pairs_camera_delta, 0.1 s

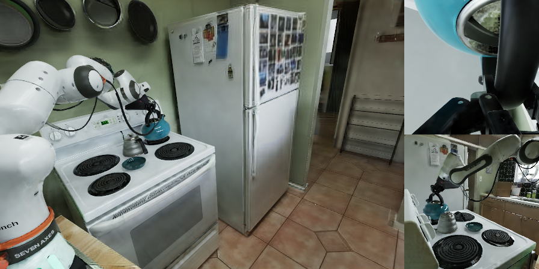R -331 -156 1326, 31 48 82, -92 -4 38, 29. Camera 545, -8 -92 -37

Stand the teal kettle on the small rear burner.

position x=-4 y=+9 z=+26 rotation rx=+1.3 ry=-3.2 rz=+0.4 grip=-28
